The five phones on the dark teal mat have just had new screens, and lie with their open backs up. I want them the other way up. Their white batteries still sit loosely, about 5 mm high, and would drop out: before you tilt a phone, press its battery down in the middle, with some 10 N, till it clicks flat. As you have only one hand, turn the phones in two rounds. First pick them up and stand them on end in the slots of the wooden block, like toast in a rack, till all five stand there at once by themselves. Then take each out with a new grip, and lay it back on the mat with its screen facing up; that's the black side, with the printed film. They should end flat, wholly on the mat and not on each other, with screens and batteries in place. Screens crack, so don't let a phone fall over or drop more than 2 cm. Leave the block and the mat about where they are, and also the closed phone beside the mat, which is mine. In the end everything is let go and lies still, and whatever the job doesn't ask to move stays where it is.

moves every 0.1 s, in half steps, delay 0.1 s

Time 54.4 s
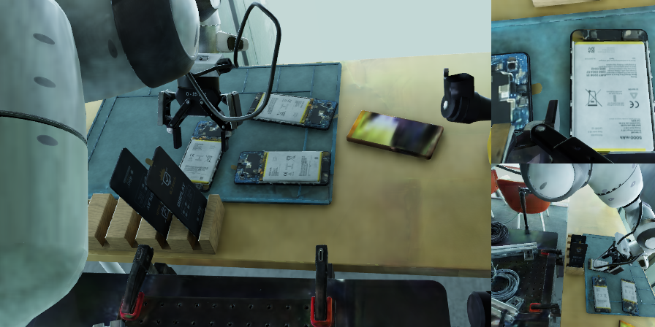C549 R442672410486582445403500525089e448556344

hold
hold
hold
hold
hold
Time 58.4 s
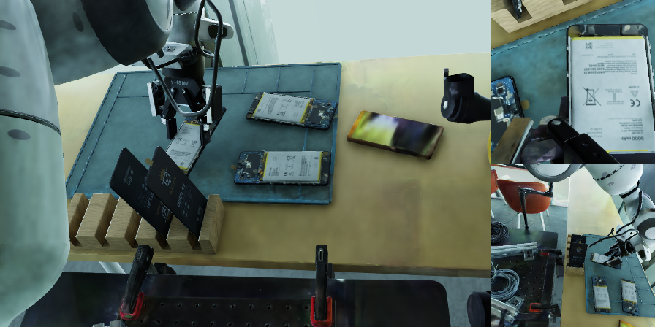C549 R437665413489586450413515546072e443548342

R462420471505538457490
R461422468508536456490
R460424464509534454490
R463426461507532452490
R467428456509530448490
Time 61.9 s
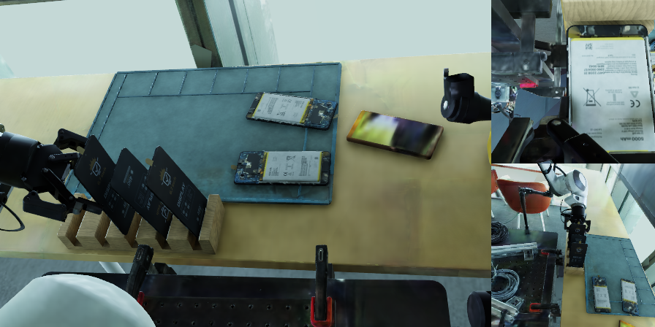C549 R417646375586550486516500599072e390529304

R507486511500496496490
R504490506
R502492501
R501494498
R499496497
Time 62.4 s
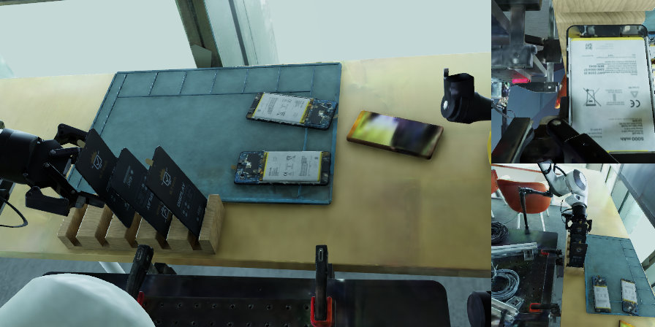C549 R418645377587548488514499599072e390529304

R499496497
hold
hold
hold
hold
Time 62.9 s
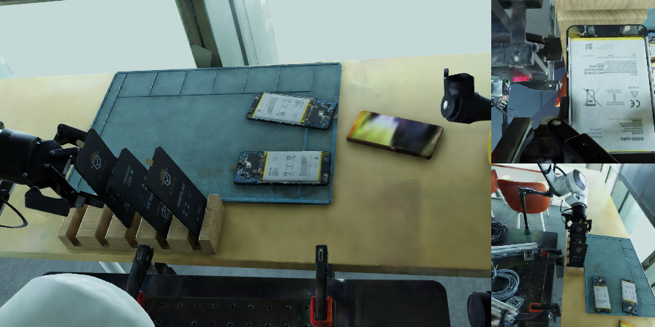C549 R418644376587547488514499599072e390529304

R497508501
R497518501
R499530502
R500538500
R499540502
R497544503
R496544505
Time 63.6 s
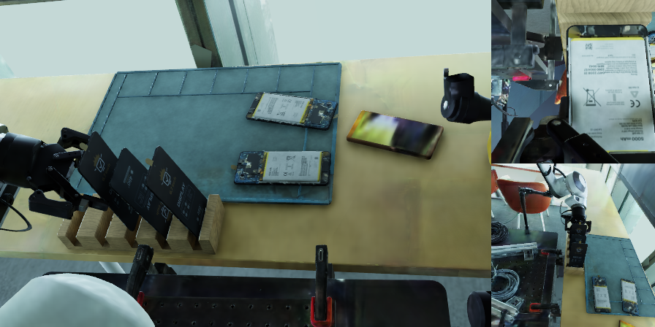C549 R419646376588546488514500599072e389530304

R494544504
R494542504
R495546502502502505490
R497548501502502505490e489528507
R496544500502504505490e491524507
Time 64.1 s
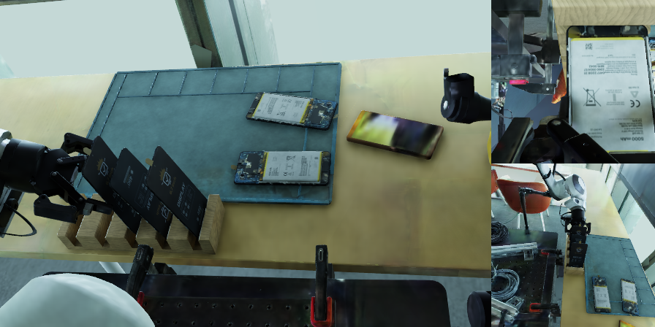C549 R419649376588545489512500599072e388533305

R496536499502504505490
R496530499502504505490
R496526499502504507490
R496524499502504507490
R496524499502504507490
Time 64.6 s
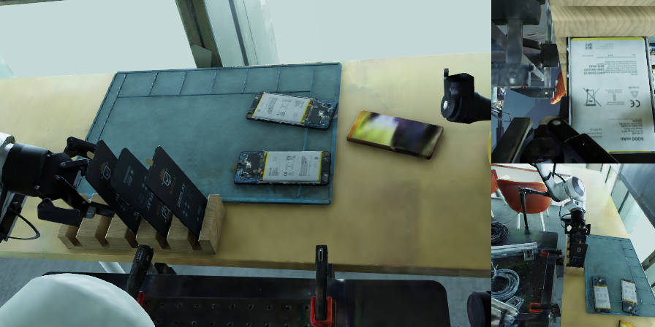C549 R419651376588545489512500599072e387534305

R498520499500504504490
R500514500
R499508502
R499502504
R497498503
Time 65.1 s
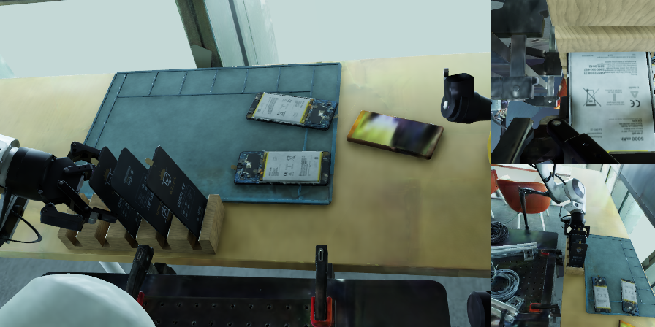C549 R419654376587547488514500599072e387536305

hold
hold
hold
hold
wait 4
R501498498500500500517
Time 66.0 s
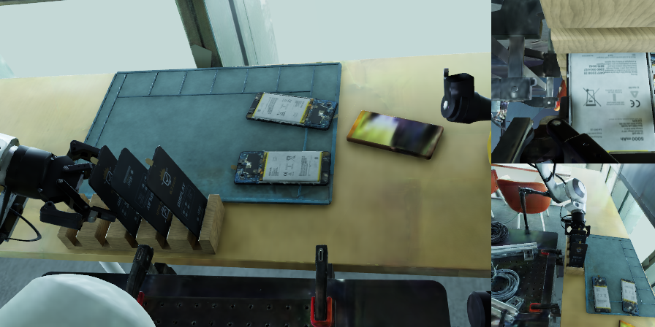C549 R419654377587548488514500599072e387536306

R501498498500500500517
R496494499500500500517
R492492499500500500510
R478476501497502507500
R468464501494502515500
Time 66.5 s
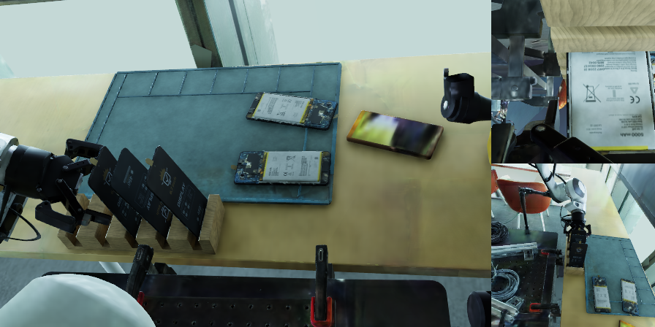C549 R418654377587548488514500599089e387535306

R462442499491502531500
R463424497486504542500
R481412495485506552500
R499408491485510558500
R523416489487510563500
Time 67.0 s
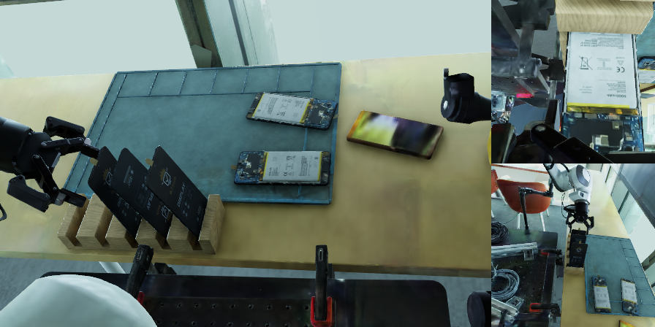C549 R412643379578561483515508599089e393526305

R536426490488510566500
R550438491493510566500
R559448492495510564500
R569460494498510563500
R576470496500510564500
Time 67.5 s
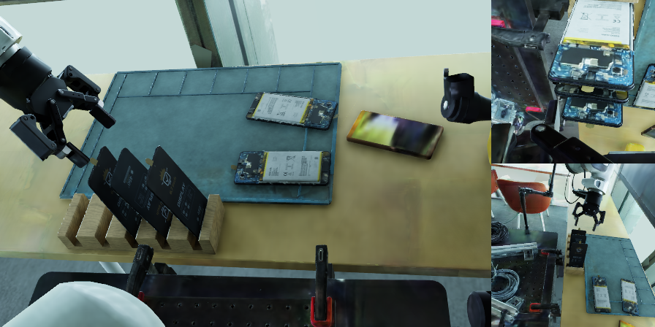C549 R420629382550582473518520596089e413508304

R554484492501506548500
R555494495505508544500
R556502499507508543500
R545508500508506537500
R558512505509508540500
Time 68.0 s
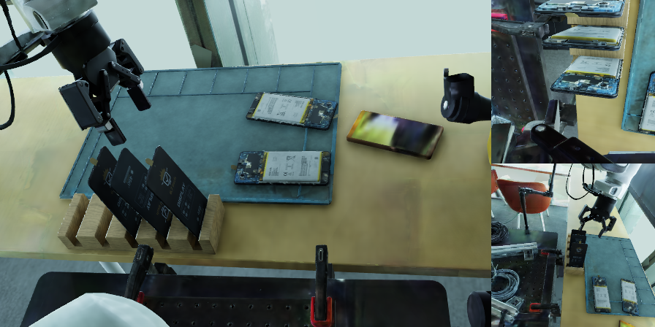C549 R434626384522593470518526595089e427500302

R566518507510508542500
R557518506511508538500
R567526510512508536500
R568532513514508537500
R560532512513508535500
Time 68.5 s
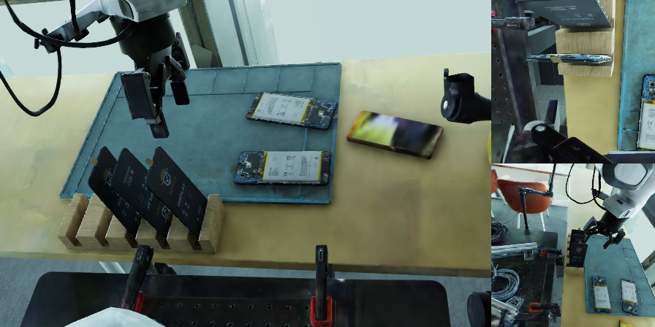C549 R446628386497596473518527595089e435499304

R565544516515508535500
R565556520517508534500
R559560520516506532500
R560570522516506532500
R559576526516506532500
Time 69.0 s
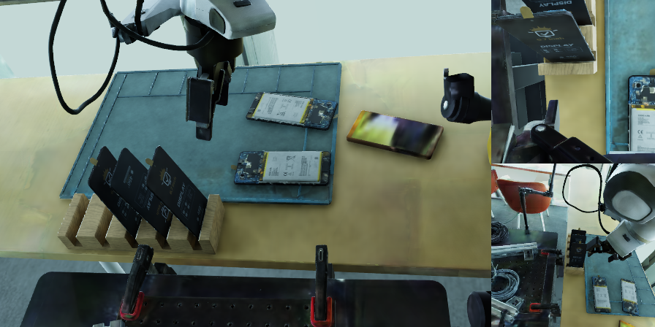C549 R458634389473595483517523596089e442502310

R553572528515506527500
R553578528517506530500
R549582529517504534500
R540572525514504531500
R541580526517502534500
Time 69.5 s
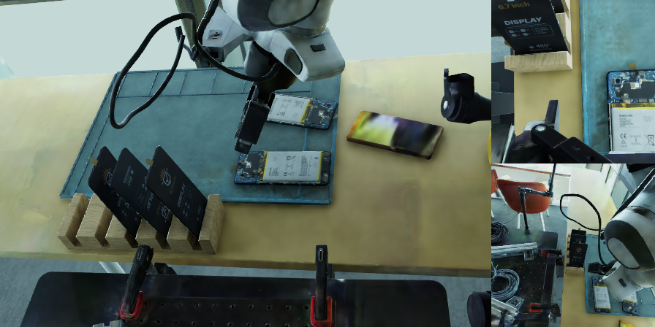C549 R468646393453588495517515597089e450510319

R539584527519502535500
R528572523517502530500
R524574522515502527500
R516570521514500525500
R509566521512500524500
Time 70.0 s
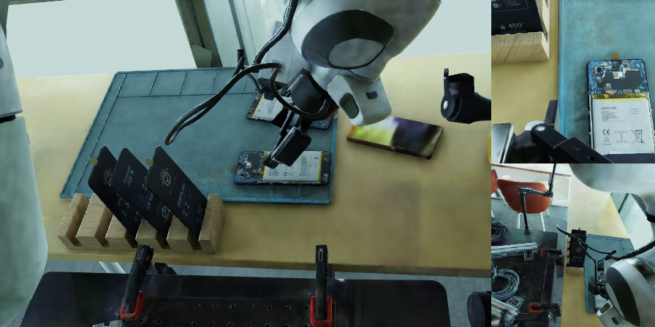C549 R475657396436577506516506599089e461521328

R507552515508500518500
R507548511506500513500
R503542510505500510500
R501538509504502508500
R500538506502502507500
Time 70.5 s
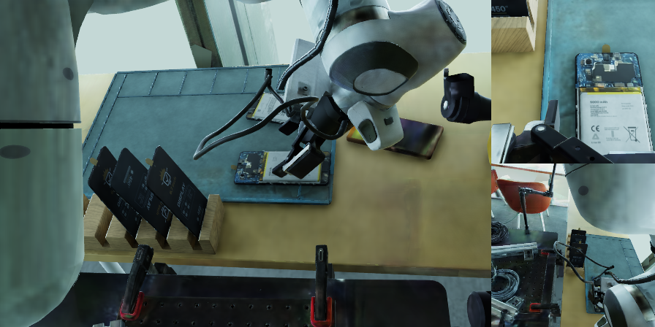C549 R476664398429570510515501599089e468529332

R500536504502502507500
R501530503
R499530502
R499530502
R497528501
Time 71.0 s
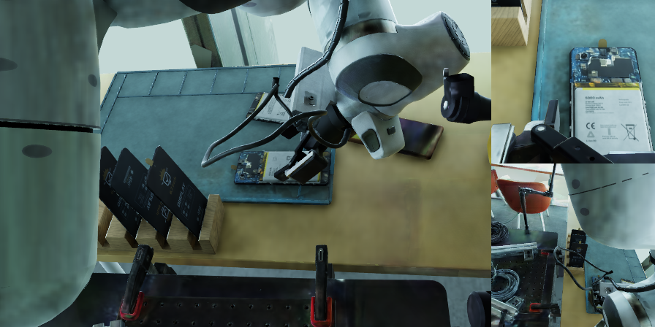C549 R476668399427567512515499599089e470533334

R498524499
R499520497
R501516496
R501514496
R501512496
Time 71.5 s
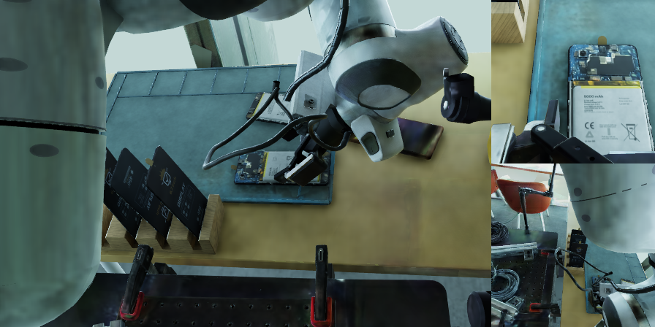C549 R476670400427567512515499599089e471535334

R501510498
R500506500
hold
hold
hold
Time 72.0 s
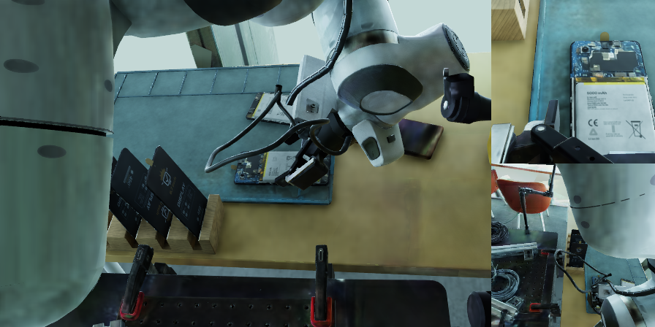C549 R476671399426567512515500599089e471536334

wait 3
R500506500
R499512502
R499516502
R499520502
R499516502
R500512504
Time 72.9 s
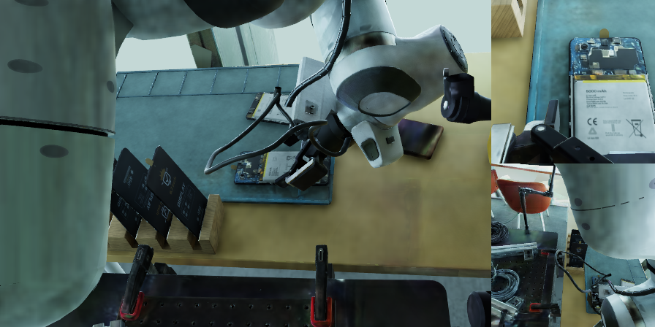C549 R476673399427567512516500599089e471537335

R500506504
R500504504
R501502503
hold
hold
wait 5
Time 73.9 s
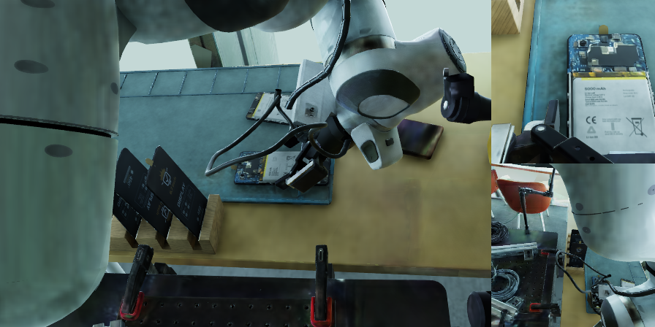C549 R476674400427567512516500599089e472538335

R500500500500500500460
R500500500500500500460
R500500500500500500460
R500498500500500500460
R500494500500500500460
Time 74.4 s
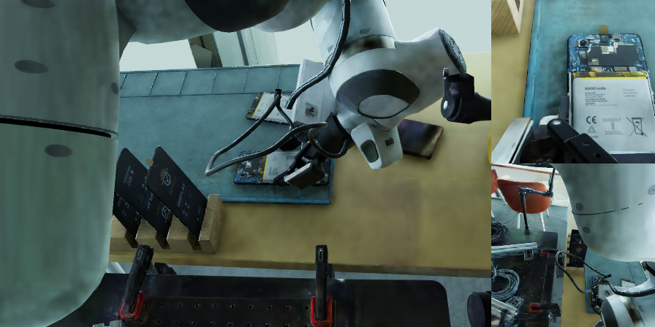C549 R476674400427567512516500599072e472538335

R500488500500500500460
R497474503493502495460
R494462504488502493490
R483444506476504485490
R474430505468502477490
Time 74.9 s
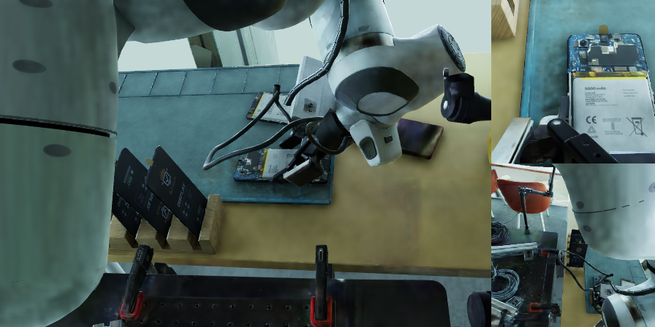C549 R476673401428568512518503598072e470537335

R457420505461500468490
R445414503456500464490
R432414500455498462490
R422416497455498462490
R415418494455496460490
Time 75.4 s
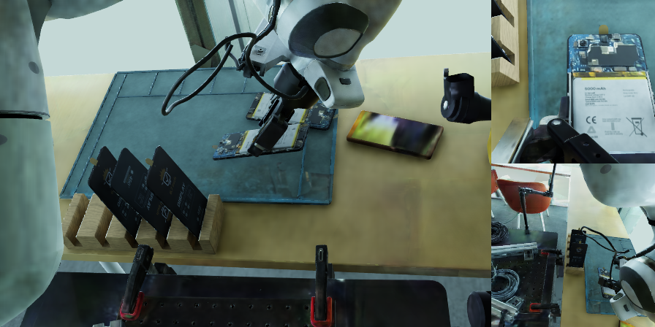C549 R467662406440580495523523595072e457530334

R410418494458494459490
R414424491463492461490
R417428488466490464490
R426434485469488469490
R432440481473488471490
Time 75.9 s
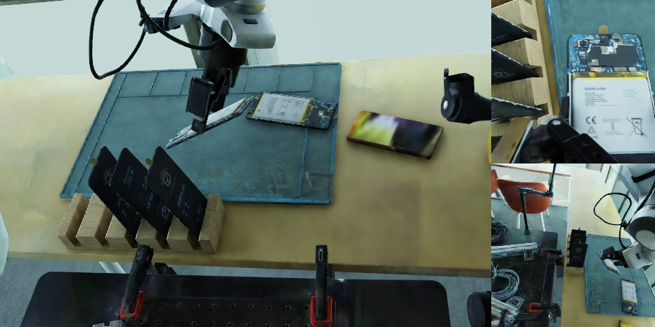C549 R447651409460588475528537589072e441525332

R435442480475486469490
R434444482476486467490
R458456482481488476490
R456458481482486474490
R455462479483484470490
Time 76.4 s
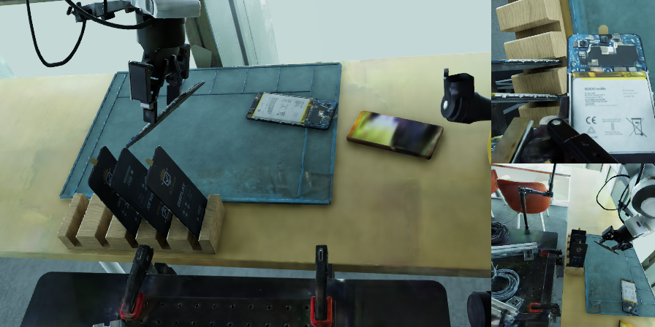C549 R432643408476590463529543586072e431525330

R448462479482482468490
R434464476484478462490
R429466472486476458490
R441470474489478462490
R444474466492476459490
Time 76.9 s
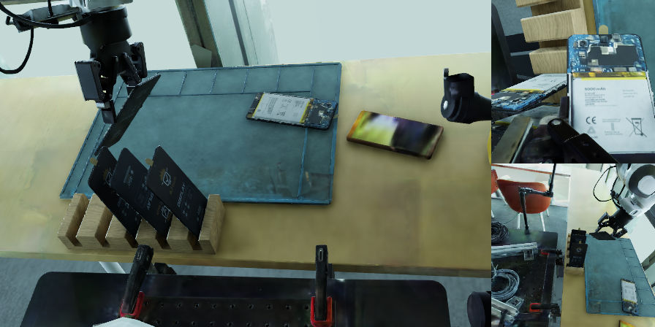C549 R417639405495589455528544585072e422526328

R449474464493474455490
R471478470495478462490
R473480464500478460490
R477484459504476455490
R482486451508474450490
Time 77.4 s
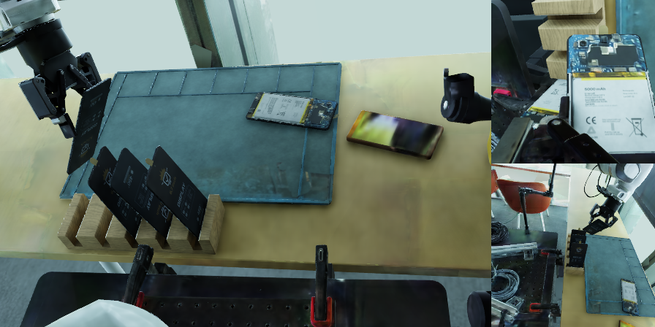C549 R404638400520587456526538588072e410528323

R484492441511472447490
R493498438515474448490
R506504438520474448490
R524506443523476451490
R536506449521480456490e462476435
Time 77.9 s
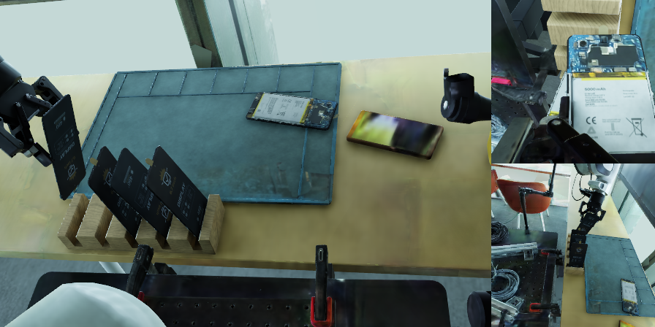C549 R397640390551580469522523595072e398528313

R541500460517484466490e475476448
R544496467514488473490
R543490476510490478490
R540486479509490482490
R536484479507490486490
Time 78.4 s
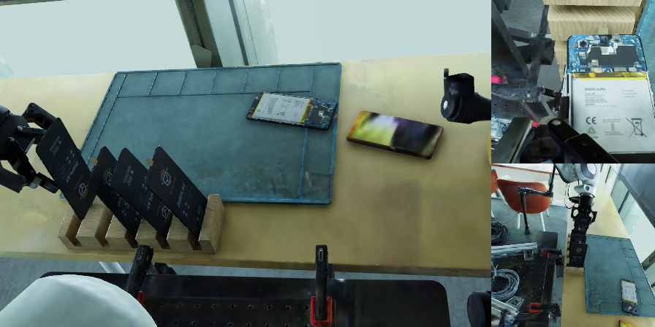C549 R399644384567572481518509598072e392528305

R532484482507492488490
R531482480504492489490
R531482480504492489490
R530480483502494490490
R526480486501494492490
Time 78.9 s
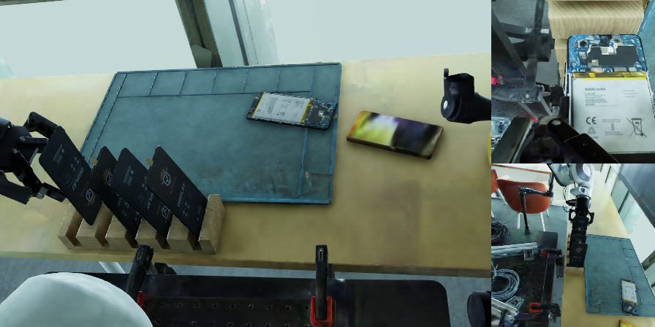C549 R401646381571569486517503599072e390527302

R526480488500494496490
R525478490500494496490
R524478492500496496490
R524478492497496497490
R520480492
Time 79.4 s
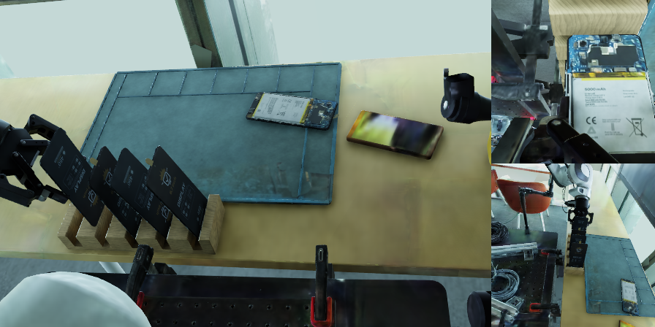C549 R403646381573567487516502599072e389527301

R511482493
R503486497
R499492497
R497498501
hold
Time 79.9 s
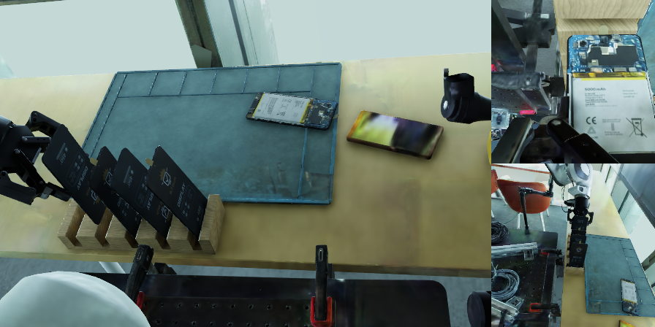C549 R405643380573567487515502599072e391524300

R500504504
R500504504
R500504504
R500504504
R500504504
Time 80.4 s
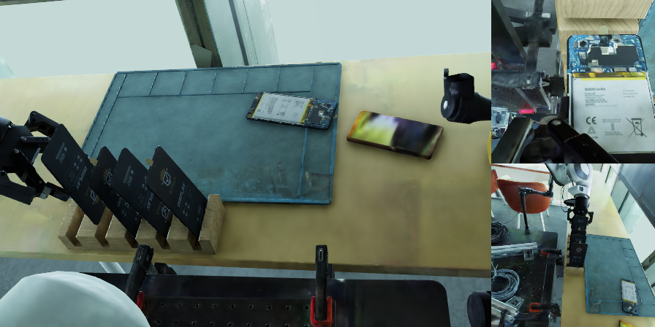C549 R405643379573567487514503599072e391524300

R500504504
R499504504
R499504504
R499504504
R499502504
R497500503
R497500503
R497500503
hold
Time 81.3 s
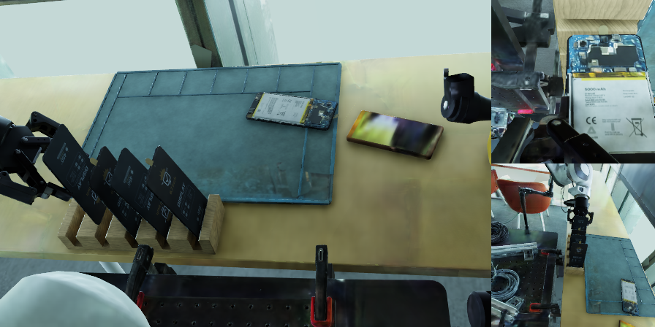C549 R405643380573567487514503599072e390525300

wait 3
R500500496
R500500496
R498502495
R497506497
R498512495
R498518495
R498528495
R497536497
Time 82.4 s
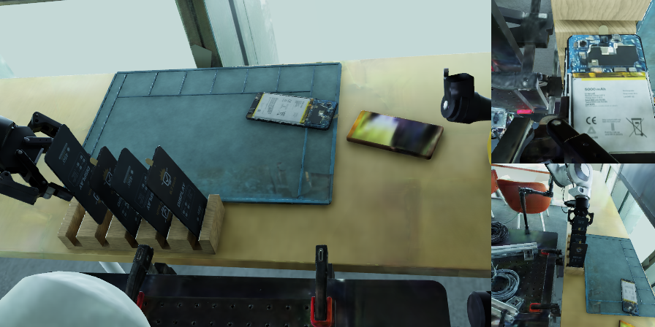C549 R405644380574566487514503599072e390526301

R494534498
R496534499
R494532500
R494530500
R494528500
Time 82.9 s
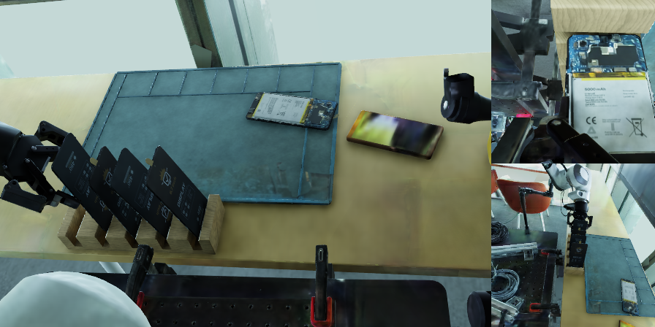C549 R406649380575565487514504599072e389528302

R494526500
R494528498
R494528498
R494524498
R494518498
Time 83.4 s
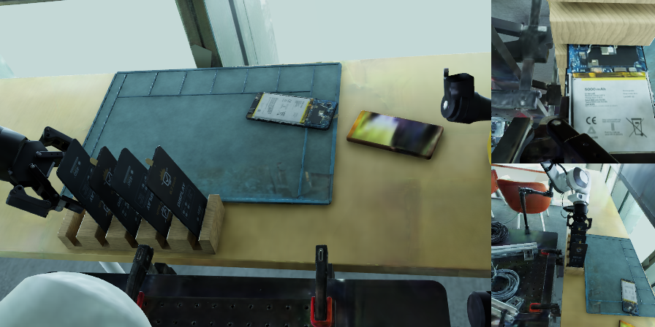C549 R406652380574566487513504599072e388530302

R494512500
R494510498
R494508498
R494506498
R496502499
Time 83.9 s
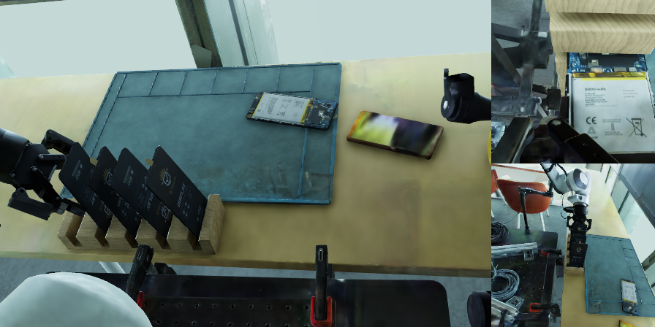C549 R406654380574566487514504599072e388531303

hold
hold
hold
hold
hold
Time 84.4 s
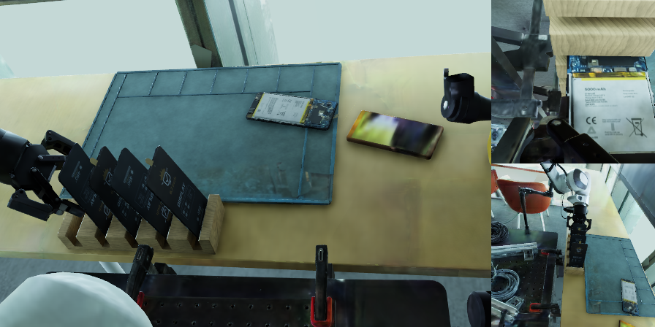C549 R405654380573567487514503599072e388531303

R498498499500500500517
R498498499500500500517
R494496500500500500517
R492492499500500500510
R484476498499500508500
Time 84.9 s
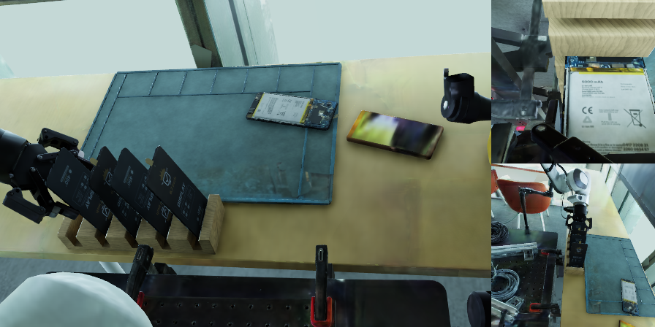C549 R405654380573567487514503599089e389530303

R478458496497500514500
R479432492496502528500
R485412490492502540500
R509402486489502552500
R533400487489502558500
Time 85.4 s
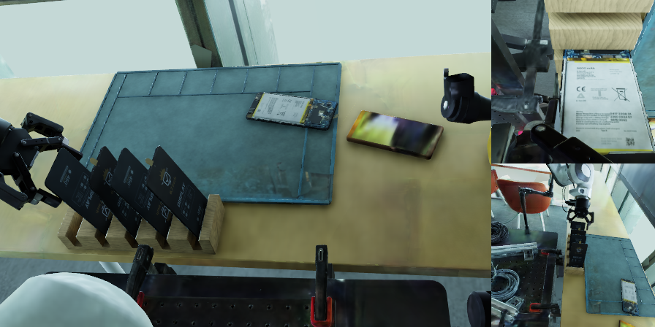C549 R400646382565575487515504599089e393523302

R562408487490502560500
R578420484491502563500
R588440486495502560500
R590456487496502556500
R576470486498502546500
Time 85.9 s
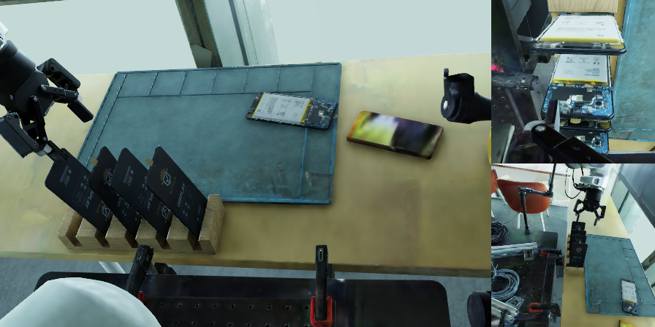C549 R411630386536592483517511598089e413505300

R572484491499502542500
R571492499500502540500
R573498504501500539500
R581504511503502537500
R585508517505502538500
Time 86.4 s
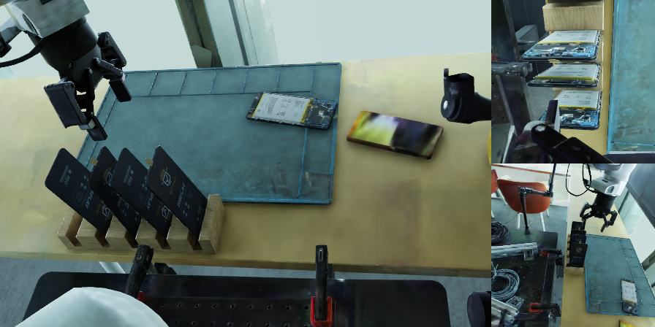C549 R426626389510598482519515597089e428498299

R584512521506502536500
R562510512503500527500
R558516515505500526500
R557524524505500526500
R567530531507502528500
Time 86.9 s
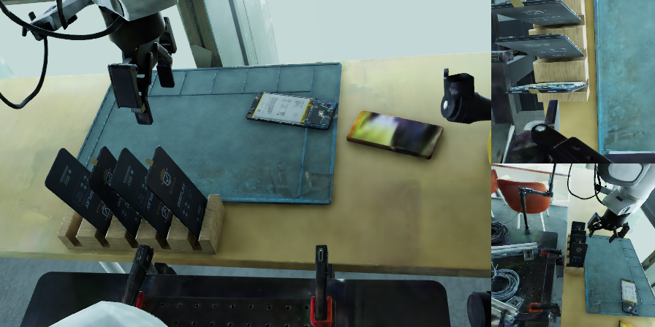C549 R440626394490598486521516597089e435498302

R560532529505500521500
R564538535505500521500
R560542539504500523500
R562546545505500527500
R551542536502500522500
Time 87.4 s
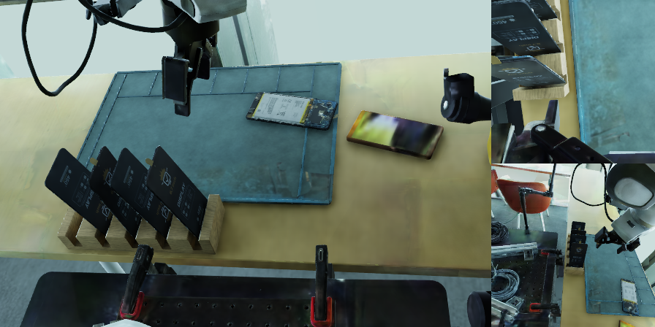C549 R452629400474596492523514596089e439502309

R554546537504500523500
R552550543506500524500
R556556549507500528500
R547550539505500521500
R550556542506500524500
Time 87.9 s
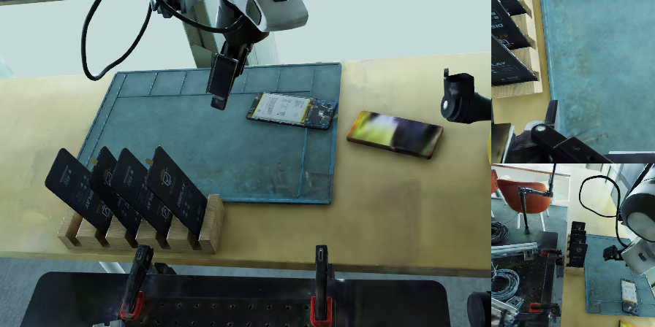C549 R463635407459591499525513596089e445509319

R549560546508500524500
R551564553510500529500
R542556541509500522500
R544562542511500523500
R541566545512500526500
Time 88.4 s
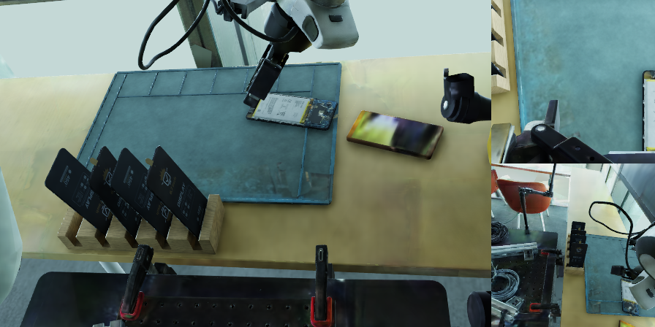C549 R473643415446584507528511595089e454520328

R541570551513500528500
R544580555516502532500
R545588555519502535500e598628541
R538582548518502532500e589620531
R531580543517500530500
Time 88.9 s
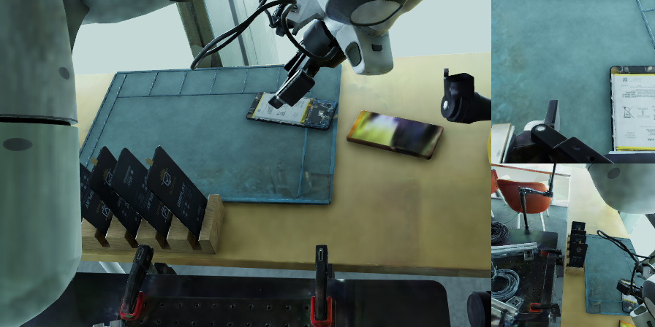C549 R481652424432571518531506595089e467534334

R522574538516500525500
R513568535515498523500
R505560527513498518500
R501554522510496512500
R498550516507496509500
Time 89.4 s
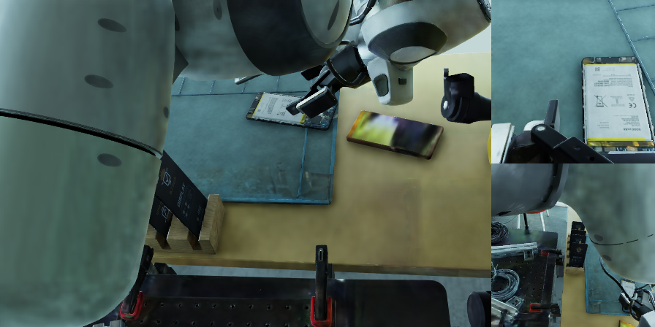C549 R486661430423558526534502594089e479549337

R496544511506496507500
R495542509504496506500
R494540504504496506500
R493536502502496505500
R494538500502496505500
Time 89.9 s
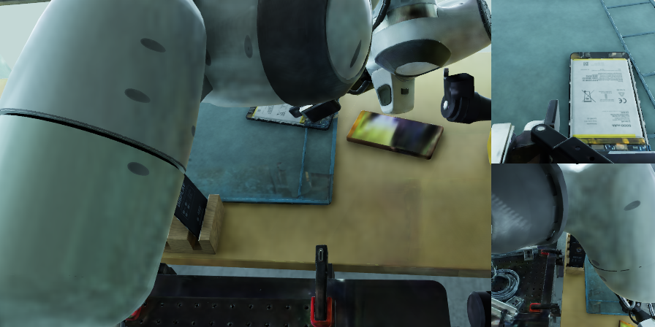C549 R486666433421555529535500594089e481557337

R492538499501494503500
R493534497
R491530495
R492526493
R493522491
